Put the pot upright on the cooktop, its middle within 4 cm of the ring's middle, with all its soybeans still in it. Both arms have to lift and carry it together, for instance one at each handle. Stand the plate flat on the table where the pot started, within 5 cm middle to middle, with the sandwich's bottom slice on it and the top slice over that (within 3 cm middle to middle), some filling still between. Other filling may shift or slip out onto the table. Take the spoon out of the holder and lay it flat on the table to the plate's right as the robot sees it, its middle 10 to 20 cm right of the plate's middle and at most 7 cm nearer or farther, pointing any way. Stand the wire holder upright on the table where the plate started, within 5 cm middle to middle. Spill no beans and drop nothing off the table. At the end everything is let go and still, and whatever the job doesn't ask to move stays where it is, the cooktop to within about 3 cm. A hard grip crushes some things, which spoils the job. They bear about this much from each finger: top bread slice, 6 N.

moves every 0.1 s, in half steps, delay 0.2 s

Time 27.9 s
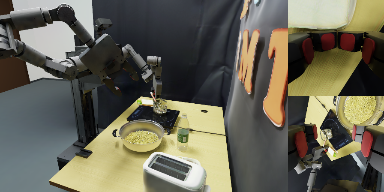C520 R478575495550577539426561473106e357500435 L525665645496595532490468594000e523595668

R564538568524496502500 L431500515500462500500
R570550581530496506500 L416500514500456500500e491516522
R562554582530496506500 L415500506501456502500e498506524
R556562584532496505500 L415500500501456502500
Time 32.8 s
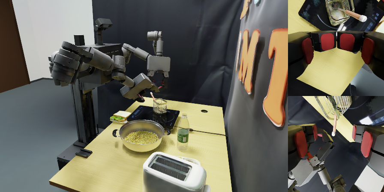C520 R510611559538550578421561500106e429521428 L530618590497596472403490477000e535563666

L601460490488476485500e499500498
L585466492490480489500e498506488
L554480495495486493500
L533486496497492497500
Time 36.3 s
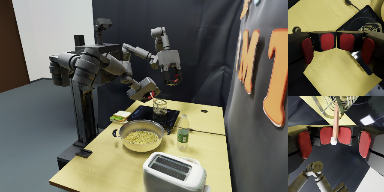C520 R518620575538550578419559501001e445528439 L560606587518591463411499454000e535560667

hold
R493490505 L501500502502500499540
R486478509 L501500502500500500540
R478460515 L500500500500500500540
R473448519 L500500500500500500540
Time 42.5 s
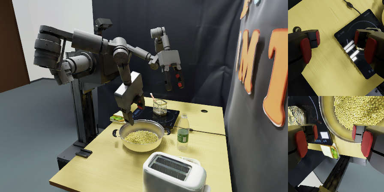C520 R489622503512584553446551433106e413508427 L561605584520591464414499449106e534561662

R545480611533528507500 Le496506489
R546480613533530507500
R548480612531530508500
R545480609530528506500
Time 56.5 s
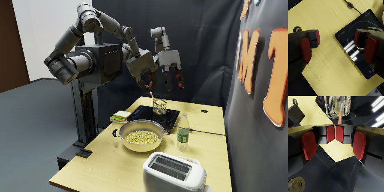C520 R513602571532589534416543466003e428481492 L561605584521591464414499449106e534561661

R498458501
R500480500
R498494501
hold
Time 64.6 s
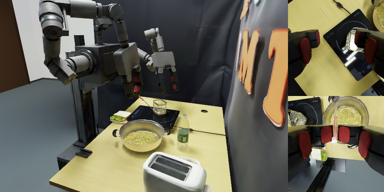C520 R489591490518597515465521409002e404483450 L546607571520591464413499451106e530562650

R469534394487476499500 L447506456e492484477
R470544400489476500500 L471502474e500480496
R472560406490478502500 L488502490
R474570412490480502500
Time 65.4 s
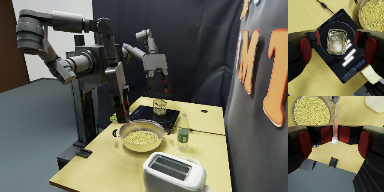C520 R476611450515599503498503400002e393495432 L531610559518591463411499454106e526561640

R491538471496494501500
R496522482498496501500e500530477
R499512492e499526481
R499504496
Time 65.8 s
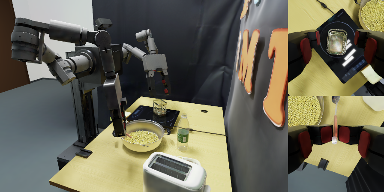C520 R474622442514599501505500400002e392502426 L531610559518591463412499453106e526561640

hold
hold
R500512500
R500526500
R500552500
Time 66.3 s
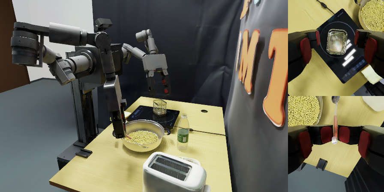C520 R474623441514599501505500400002e392505424 L531610559518591463412499453106e526561640

R500572500
R497574499e512532481
R499564498e513532483
R493550498 L500508500
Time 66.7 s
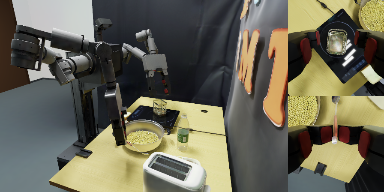C520 R473634441513599501505500400002e394507423 L531610559518591463412499453106e526561640

R489538500 L500518500500502500500
R480536499 L499540503500506500500
R478534499 L499558503500508500500
R480536499 L499562503
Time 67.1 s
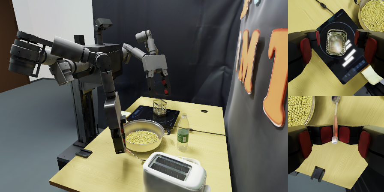C520 R472644441514599501505500400002e395512420 L530612558518591463411499454106e526563641

R482536498 L498556501
R482538498 L500554500
R485538499 L500552500
R489532500 L500538500
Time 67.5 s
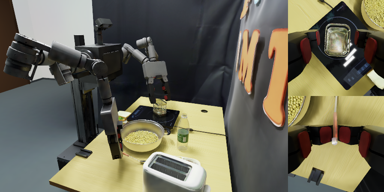C520 R468652441514599501505500400002e393515419 L530624559517591462410499457106e526572645

R491526499 L500526500e490530502
R496514500 L500512500e490520497
hold
hold
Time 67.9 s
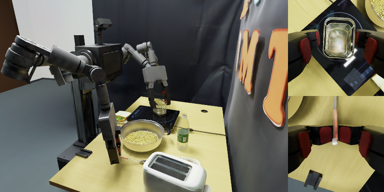C520 R466658440514599501505500400002e393516418 L531632559517591463410499456106e525578647

hold
hold
R500496500500500500540 L500500500500502500491
R500494500500500500540 L500498500500502500491
R500486500500500500540 L500498500500500500481
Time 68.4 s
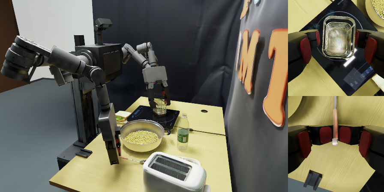C520 R466658440514599501505500400016e393517418 L531632559517591463410499457098e525579647

R499480498500500500540 L501500502500500500481
R500464496500500500540 L500500500500500500481
R499448496500500500525 L500500500500500500481
R500436496500500500509 L500500500500500500481
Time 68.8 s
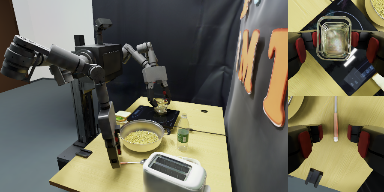C520 R465655440513599501505500400090e391516418 L530632559517591463410499457062e525579647

R499430496 L500500500500500500481
R499438496 L500500500500500500481
R499444496 L500500500500500500481e493508494
R499462498 L500500500500500500491e493508492
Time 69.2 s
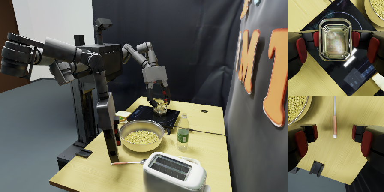C520 R465642439513599501505500400106e387513419 L530632559517591462410499457058e525579647

R500476500 L502498499499500498491
R500490500 L500502500500500500491
hold
hold
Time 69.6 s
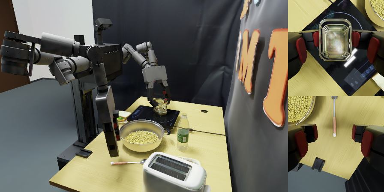C520 R465635439513599501505500400106e385511420 L531631559517591462410500457058e524579646

hold
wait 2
L500486500
L500472500
L514468503500498500490
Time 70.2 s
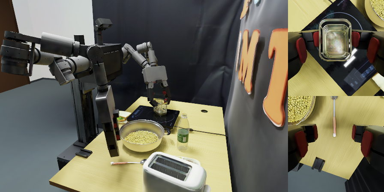C520 R465635439513599501505500400106e385511420 L530631559517591462410499457058e524579646

L531464503500494500490
L560480508500486500490
L584498509500482500490
L600506510500480500490
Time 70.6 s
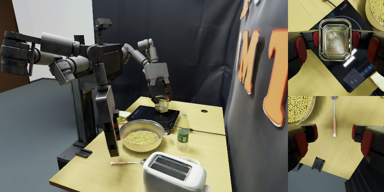C520 R465635439513599501505500400106e385511420 L535625560518591463411499454058e525575645

L609508511500478500490
L611508512499476498490
L612506514499476498490
L614506513500478500490
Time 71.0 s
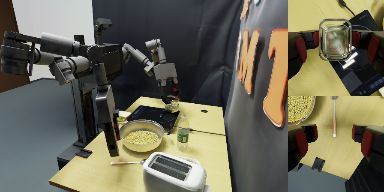C520 R465635439513599501505500400106e385511420 L556627562523591467419499441058e528572648

L613506512500478500490
L609510511500478500490
L604514511500480500490
L584536507499488498490
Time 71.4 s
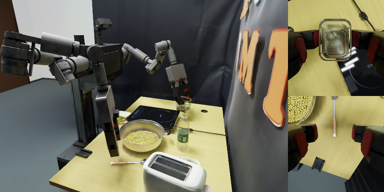C520 R465635439513599501505500400106e385511420 L580629565529591471430499428058e529567649

L566556505499494498490
L547562506
L532556505
L516542503
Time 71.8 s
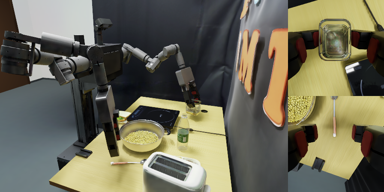C520 R465635439513599501505500400106e385511420 L597637567532591473437500423058e530565649

L504530500
L500518500
L500506500500500500481
L500500500500500500491
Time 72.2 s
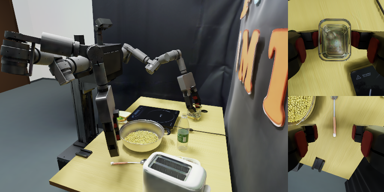C520 R465635439513599501505500400106e385511420 L599646567531591474437499423056e529568650

L500500500500500500491
L500500500500500500491
R503500501500504500500 L500500500500500500540
R505500502501510502500 L500500500500500500540
R515500507504520505500 L500498500500500500540
R521500511507530506500 L500498500500500500519
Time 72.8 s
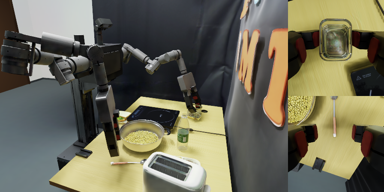C520 R465635439513599501503500400106e386511420 L600646567532591474437500423075e529568650

R527498516507540508500 L500486500500500500509
R532498516508546510500 L500472500
R532498518508546510500 L498440501
R532498518508548510500 L500412500
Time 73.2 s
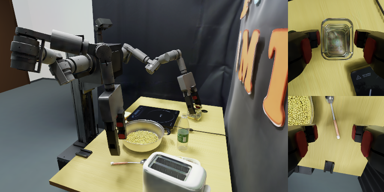C520 R470634441508600502479504402106e395508422 L600644567532591474437500423106e529567649

R535500519510548509500 L485418488498496505500
R535500519510548509500 L470436481495492510500
R533500520509548512500 L441464468491486516500
R532498518509548512500 L423486458489480521500
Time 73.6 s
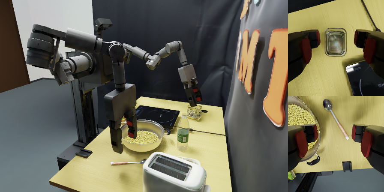C520 R477634444503600507445507416106e408507426 L598628566531591473438498422106e530557646

R533498520509548512500 L405498452486476526500
R533498520508548510500 L400500448487476528500
R533500520510548509500e545498528 L395502447490476529500
R532500518510548509500e545500528 L394502450490474529500
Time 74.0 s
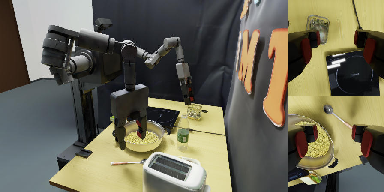C520 R485633447499599513419506442106e419507431 L582625557520593469453481414106e527555641

R534498517508548510500 L395502452491474529500
R535498519509548512500 L395506453494474530500
R533500520509548512500 L393506454497476531500
R533500520508548510500 L394506456497476533500e489492483
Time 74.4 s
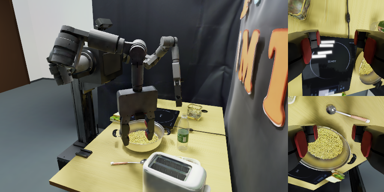C520 R492633451498598520403503474106e428508435 L560626547506594465476467409106e523557635

R532498518508548510500 L397508459499474532500e493492488
R534498517510550509500 L395508458500476534500
R535500519510548511500 L397508459500476534500
R534500517509548512500 L394508456499476532500
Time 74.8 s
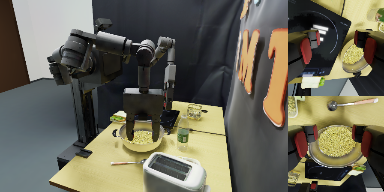C520 R499633454499596527401496510106e435511439 L538628538489592463502463407106e520557631

R533500520508548510500 L393510459502474533500
R533498520508548510500 L394508460500474534500
R533498515508548510500 L396508460499476532500
R532500518510548509500 L394512460499476532500e496542506
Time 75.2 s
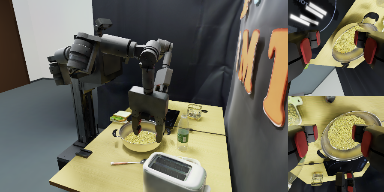C520 R506632458502594533411487543106e439514441 L516629529475588460528467410106e518561629

R529500515508542510500 L396510460500476534500
R526498512507536508500e509502507 L396510462500476534500
R516500509504524505500 L413508466502478527500
R511500507501514504500 L426506472500484523500e502530516
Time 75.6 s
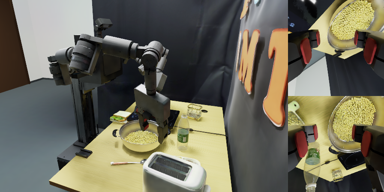C520 R513632461507593537430478568106e441515442 L494631520462580453551476417106e516571630

R505500502501506502500 L451506482499490515500e517508523
L469502490499494509500
L488502496
L497500497
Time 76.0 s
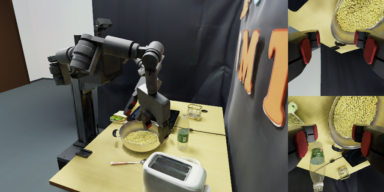C520 R515632462509592538437476574106e442515443 L480632515456574449562485423106e516578632

hold
hold
hold
hold
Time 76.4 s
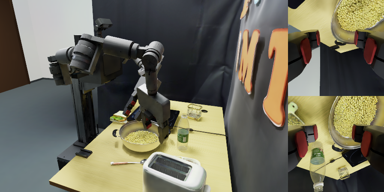C520 R515632462509592538437476574106e442516443 L480632514455573449563485424106e516578632

R501516504500500500495 L496514495500500500495
R503532508500500500495 L490530491500500500495
R502556512500500500495 L488552485500498500495
R503574514500500500495 L485568482500500500495e494516502
R503570508500502500495 L489566487500500500495e497510503
R501564504500502500495 L493558492500500500495
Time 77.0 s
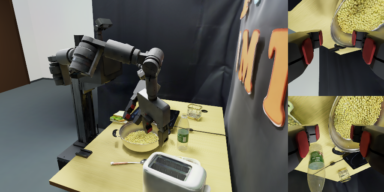C520 R515641464509592538437476574096e443518442 L478640512456573448564485424091e514581632

R501540502500500500495 L497538497500500500495
R501526502500500500495e500518489 L500524500500500500495
R500510500500500500495e497510491 L501510502500500500495
R499504498500500500495 L500502500500500500495
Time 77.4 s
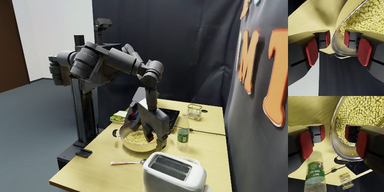C520 R515652465509592538438476574075e445523441 L476651511456573449564485424064e513584633

R500500500500500500495 L498500501500500500495
R500500500500500500495 L500500500500500500495
R500500500500500500495 L500500500500500500495
R500498500500500500495 L500500500500500500495
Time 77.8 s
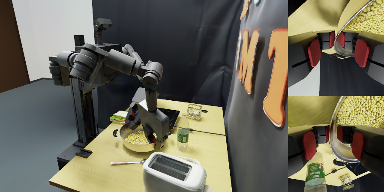C520 R515653465509592537438476575044e444524440 L476651511455573448563485424031e513585633

R500500500500500500495 L500500500500500500496
R500500500500500500495 L500500500500500500495
R500500500500500500495
R498500501500500500495 L500496506
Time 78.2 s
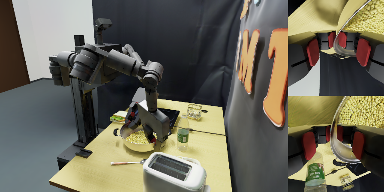C520 R515653465509592538438476575019e445525440 L476652511455573449563485424003e513585633

R500500500500500500496 L501496508
R500500500500498500495
hold
hold
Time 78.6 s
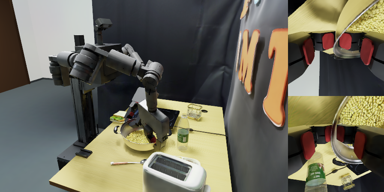C520 R515653465509592538439475575003e444525440 L476651511455573449563485424002e513585633

hold
hold
R500490500 L500490500
R500480500 L500480500
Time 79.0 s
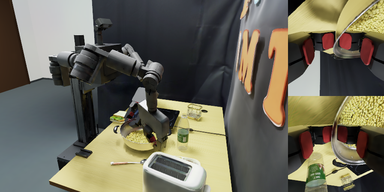C520 R515653465509592538439475575002e445525441 L476651511455573449563485424002e513585633

R500456500 L500456500
R500436500 L500438500
R501426504 L503428503
R505422509 L506424511
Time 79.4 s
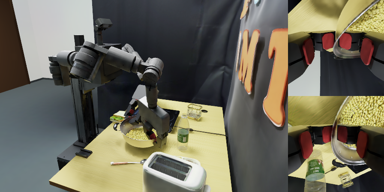C520 R515647465508592538438475575002e444522441 L476644511455573449563485424002e514582633

R515444529500504500500 L519444534501502502500
R523468545 L533468554500504500500e535478538
R534486569500506500500 L548486578500508500500e543490559
R542494585500508500500 L554496595502508499500
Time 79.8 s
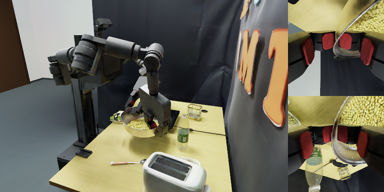C520 R517634469509592538440475576002e443515445 L478631515454573449562485423002e518576634

R547498593499510498500 L563500607502508499500
R546498596500510500500 L564500609500508500500
R548496595500508500500 L562498605500510500500
R547498598500508500500 L565498608500508500500
